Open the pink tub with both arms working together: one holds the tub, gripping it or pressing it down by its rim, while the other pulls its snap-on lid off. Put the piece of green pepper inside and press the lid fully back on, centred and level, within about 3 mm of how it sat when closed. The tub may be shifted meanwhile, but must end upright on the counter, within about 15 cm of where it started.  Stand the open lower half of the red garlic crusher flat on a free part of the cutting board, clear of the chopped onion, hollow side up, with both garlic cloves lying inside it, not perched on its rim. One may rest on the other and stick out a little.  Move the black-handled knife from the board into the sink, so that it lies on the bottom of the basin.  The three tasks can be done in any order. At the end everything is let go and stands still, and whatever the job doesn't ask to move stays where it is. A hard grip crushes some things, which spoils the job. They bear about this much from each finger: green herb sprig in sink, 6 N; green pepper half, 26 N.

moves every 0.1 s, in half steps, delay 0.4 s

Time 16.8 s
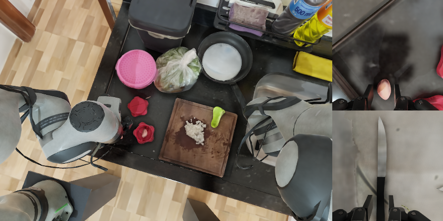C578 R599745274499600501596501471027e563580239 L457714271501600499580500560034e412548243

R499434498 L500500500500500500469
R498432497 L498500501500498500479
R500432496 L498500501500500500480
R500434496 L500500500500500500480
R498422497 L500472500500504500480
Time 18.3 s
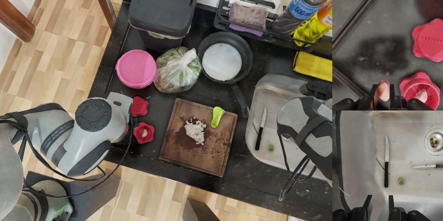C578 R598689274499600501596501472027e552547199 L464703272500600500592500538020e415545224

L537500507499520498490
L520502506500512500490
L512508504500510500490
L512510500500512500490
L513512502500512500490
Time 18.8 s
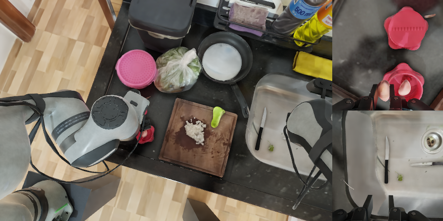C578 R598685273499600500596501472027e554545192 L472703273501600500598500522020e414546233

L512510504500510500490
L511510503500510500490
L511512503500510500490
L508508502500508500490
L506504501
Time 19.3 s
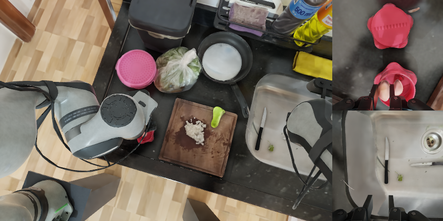C578 R598685273500600500596501471027e554545192 L475705273500600500599500511020e414548240

hold
hold
hold
hold
L501500502500500500540
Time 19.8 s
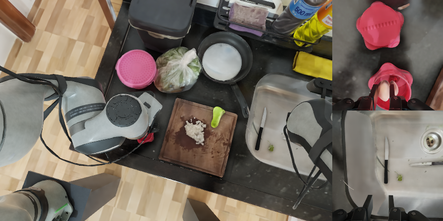C578 R599685273500600500596500471027e554545192 L476707274500600499600500506020e414549244

L501498502500500500540
L501498502500500500540
L500500500500500500540
L505500497500500500540
L511500495500500500531
L516500495500500500521
L515500498501500502511
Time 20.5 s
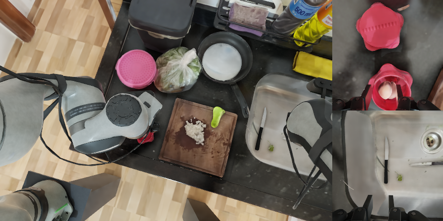C578 R599685273500600500596500471027e554545192 L476706274500600499600500506049e414549244

L509512499
L504522500
L502524499
L502516503
L501506502500498500470
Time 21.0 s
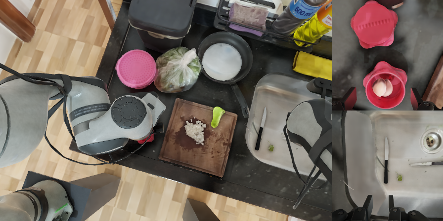C578 R599685273500600500596500471027e554545192 L479707273500600500600500505080e415550246

L503502501499498498470
L503500501499500498473
L502500499499500498484
L501500497500500500489
L501502497500500500490
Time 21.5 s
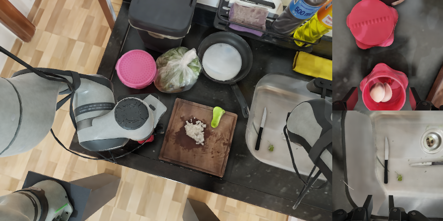C578 R599685273500600500596500471027e554545192 L479710273500600500600500506066e416552250

L501502497500500500491
hold
hold
hold
hold
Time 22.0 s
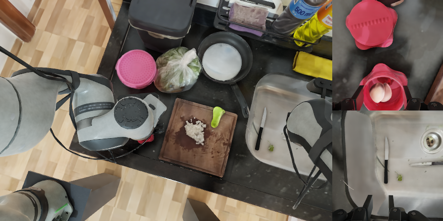C578 R599685273500600500596500471027e554545192 L479710273500600500600500506059e416551248

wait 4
L499468498
L499434498
L513424494501506502490
L531442481501512502490
L557474470497512499490
L553490479500512500490
L556500477500512500490
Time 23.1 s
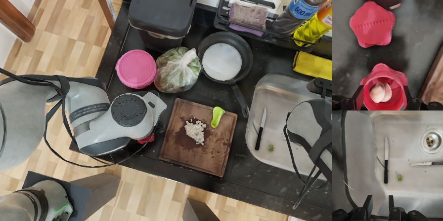C578 R599685273500600500596500471027e554545192 L480700273500600501600500504059e415549242

L558500476500512500490
L557498479501512502490
L558498476501512502490
L555502478501510502490
L547504485501508502490
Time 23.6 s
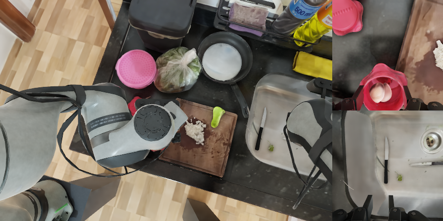C578 R599685273500600500596500471027e554545192 L494697265501600499600499492059e417548240

L536504490500508500490
L520512497
L507520503502504499490
L506522501
L510516501
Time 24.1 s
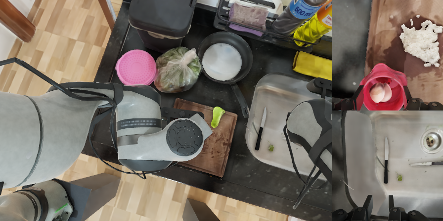C578 R599685273500600500596500471027e554545192 L507699258500600499599500483059e422553247

L508510505503502501490
L507510503
L506508501
L506506506
L504508507
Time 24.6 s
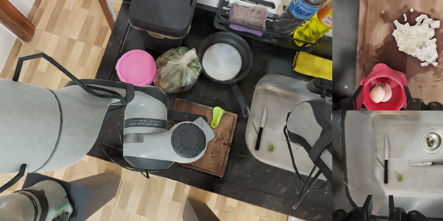C578 R599685273500600500596500471027e554545192 L508703258500600499598500480059e425556252

L503506505
L504502502
L504500502
L504500502
L502500503
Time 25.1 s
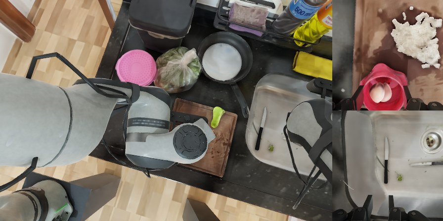C578 R599685273500600500596500471027e554545192 L508706258499600499598500480059e427557253

L502500503
L504500502
L502500503
L502500503
L504500502
L504500502
L502500503
L502500503
R473498510 L504500502499502498515
R445496518 L504500502499502498515
R427494522 L502500503500500500515
R433494518 L502498503500500500514
R449496513 L500466504
R454496512 L498438504
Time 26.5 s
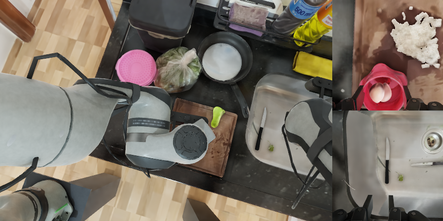C578 R593684275500600500596500472026e553545192 L508706258500600499598500479060e426557253

R457498510 L491418505
R474496507 L493452500
R463496509 L479470511498500497500
R447494514 L462470526497500492500
R427494519 L446468545498500485500
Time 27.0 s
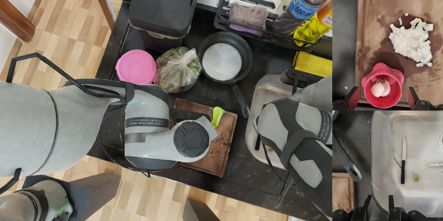C578 R579683280500600500596500471026e551545191 L509696259500600500598500480074e423553247

R432496519 L446482538497500480500
R441496518 L456496527494500478500
R463498513 L467498523496500486500
R461498513 L468496524498500485500
R453496515499498498500 L460496534497500480500
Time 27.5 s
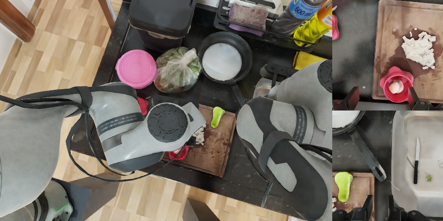C578 R566683283500600500596500472026e549545191 L500689266509600498597490480074e417546231

R428494521499494498500 L446498545495500477500
R432496523500492496500 L450496540495502477500
R443498521501492497500 L455494537495502477500
R439496519500492496490 L451496539495500477460
R436496518500492496490 L453496538495500477460
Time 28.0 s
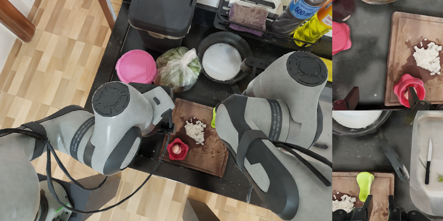C578 R552682287501600500597499474026e546545193 L489689275525597495595474481074e417545219

R435496521500490496492 L453494541495502477460
R438496522501490497500 L451494539495502477460
R440496521500492496500 L454496540495500477469
R437496520500492496500 L455496542495500477480
R435496521500490496500 L455494542495502477490
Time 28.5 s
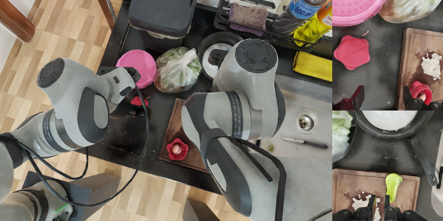C578 R535681293505600500598496482016e541546197 L476688286544589491588455482050e413544221

R438496522500490496500 L454494543495502477500
R439496519500490496500 L453494541495500477500
R437496520500492496500 L454496543495500477500
R437496520501492497500 L454494543497502476500
R437496523500490496500 L454494543495502477500
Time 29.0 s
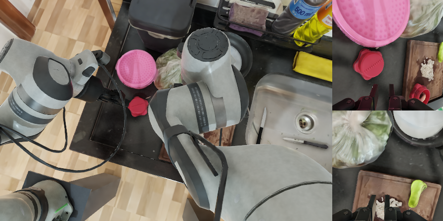C578 R518680298508600501599492491016e535548201 L464687297561578487577438485019e407545231

R437498523498490497500 L458496547495502477500
R437498523498492497500 L462500552495502477500
R439500526501492497500 L476506560495500477500
R438500525501490497500 L484508562495500477500
R439504526500490496500 L501512563496502479500
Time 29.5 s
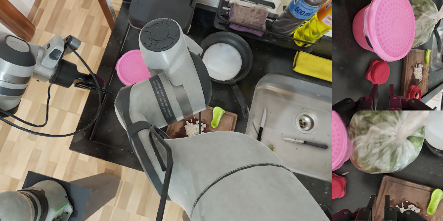C578 R501679303512599501599488501016e527552206 L451686308576564484562423488019e396549246

R441504530500490496500 L509514565496502479500
R441506534500492496500 L516518563497502476500e476562571
R440508532500492496500 L516518563497500476500e478566568
R440508532498490497500 L510508539499500487500
R440508532498490497500 L504498514
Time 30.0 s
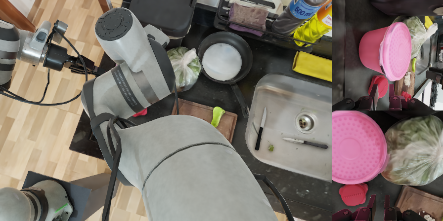C578 R485680310515599503598485510016e519558212 L448689324587547482546412491019e385560264

R468502520 L500490496
R470502516499496498500 L501492497
R469504514502494499500
R460506520501494497500 L501496502
R477506512
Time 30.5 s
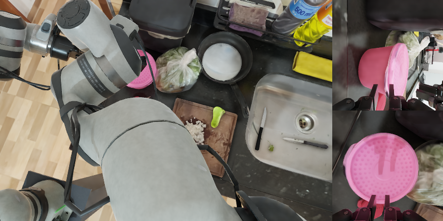C578 R471682318518598503597481517016e511566219 L450691331591538481537407492019e381569274

R485504509499498498500
R485504507500496500500
R483510506
R485510507500498500500
R488506507
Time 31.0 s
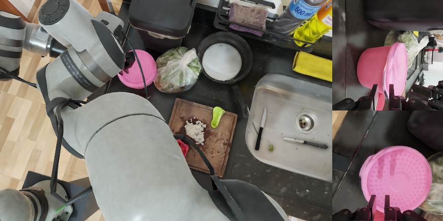C578 R465683321520598505596480521016e507572222 L450691331591537481536407492019e381569273

R487504506498496501500
R487504506
R489504505
R492504503
R496502500
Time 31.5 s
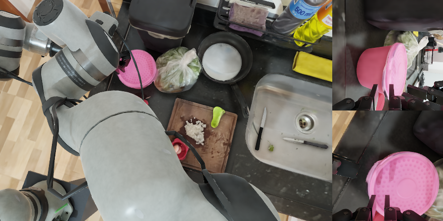C578 R461686322520598505595479523016e505574224 L450691331591537481536407492019e381569273

hold
hold
hold
hold
hold
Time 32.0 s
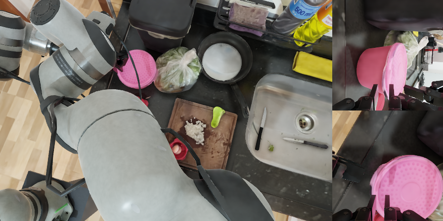C578 R460686323520598505595479524016e504576225 L450691331591537481536407492019e381569273

hold
L506506499496500490500
L512510497494500478500
L513518502494500471500
L510518505495500473500
L512512504496500474500
L513510502498500478500
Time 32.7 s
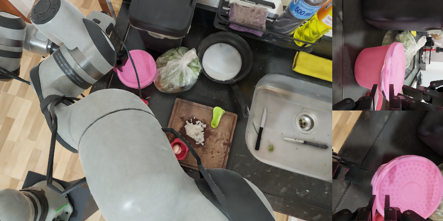C578 R460686323520598505595480524016e504576225 L452691330593530480530405495019e379572275

L508510502498500485500
L508504502
L512498500
L514500496
L511504498
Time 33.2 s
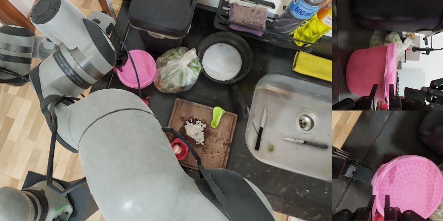C578 R460686323520598505595480524016e504576225 L454695331598508480508400498019e373585283

L509504499
L504504500501500502481
L502504499501500502481
L500502500500500500483
L500502500500500500494
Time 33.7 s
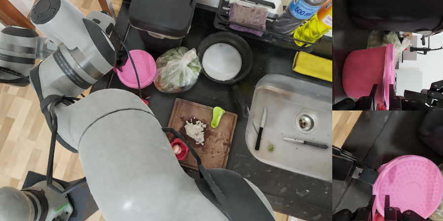C578 R460686323520598505595480524016e504576225 L457694330598508480508400498019e373586283

hold
hold
hold
hold
hold
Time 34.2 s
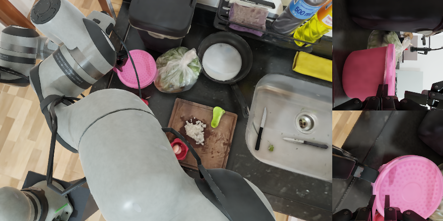C578 R460686323520598505595480524016e503577225 L457695330598508480508400498003e373586283

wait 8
R500510500502500492500
R498520501504502483500
R494528506507502477500
R494528509506502480500
R501516509504502488500
R504508507
R509502506 L496500498
R510502505 L492500498
R513502506 L486500497
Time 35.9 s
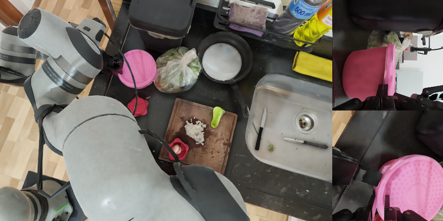C578 R459692323533594507591466522016e499582225 L457695330598508480508400498003e373586284

R515502505 L483500496
R514498503 L483500496
R514494503 L483500496
R514488503 L483500496
R514486503 L483500496
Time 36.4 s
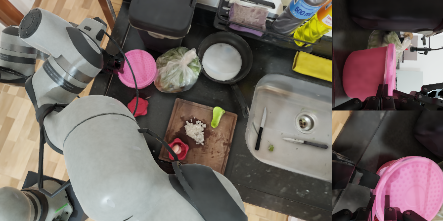C578 R460692323533594507592466522016e498583225 L457695330598508480508400498003e373586284

R509488504 L483500496
R504494502 L486500497
R499496503 L486500497
R497496502 L487500498
R494496501 L489500497
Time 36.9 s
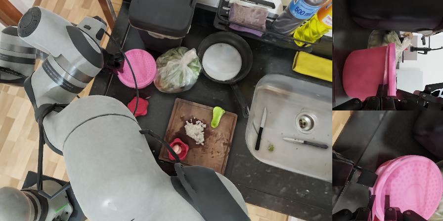C578 R460690323532594507592467522016e499582225 L457695330598508480508400498003e373586284

R491498501 L492500498
R491508501 L494500499
R491520501 L494500499
R494524501 L494500499
R495518503 L496500498
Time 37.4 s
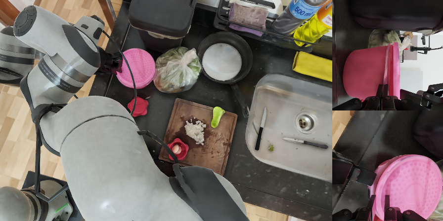C578 R458689323533594507591466522016e498582225 L456695330598508480508400498003e373586283

R498506504500500500489 L499498498
R500504504500500500489
R499504503500500500492
R501506502
R504494502
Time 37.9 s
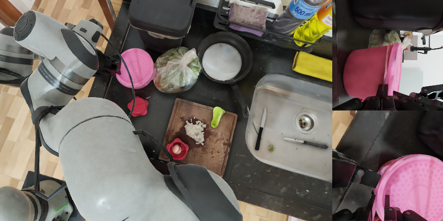C578 R457692322534594507591466522013e497584225 L455695330598508480508400498003e372586283

R504482502
R504470502
R503466501
R500474500
R500482500
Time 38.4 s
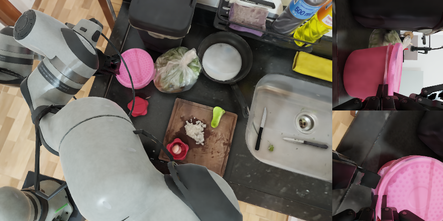C578 R458691323533594507591466522008e497584225 L455695330598509480508400498003e372586283

R500484500
R503482501
R501482502
R501484502
R500488500
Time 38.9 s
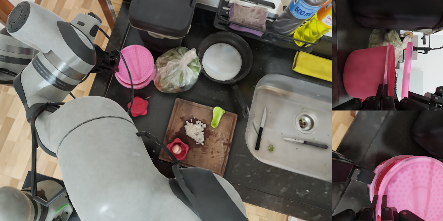C578 R458685323533594507591466522008e498581224 L455695329598509480508400498003e372586283

R500492500
R500496500
hold
hold
hold
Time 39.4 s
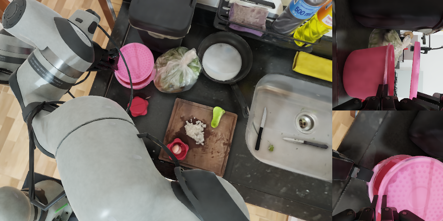C578 R458682323533594507591466522008e499580224 L455695329598509480508400498003e372586283

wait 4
R519496477500504500492
R538494455501508502492
R549494442501510502492
R545496444501510502492
R540498447501510502492
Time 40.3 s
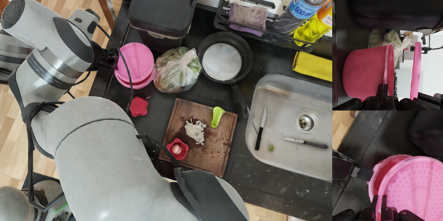C578 R459682322534594507591465521008e500578222 L455695330598508480508400498003e372586283

R540496447501508502492
R543494445501508502492 L500500500500500500517
R543496445503510501492 L500500500500500500517
R543498448503510501492 L500500500500500500516
R543496448501508502492 L500502500500500500506
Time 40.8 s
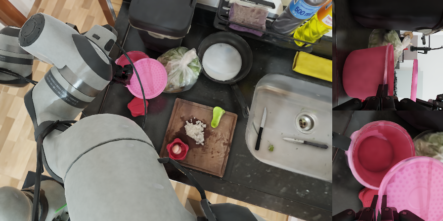C578 R470680307533594503593467512008e507565214 L455695330598508480508400498003e372586283

R545496451501508502492 L486502504
R550496452501510502492 L471502506
R554500457501510502492 L467482485
R557500463501508502492 L476462461499502503500
R560500472501508502492 L483454447504502514500
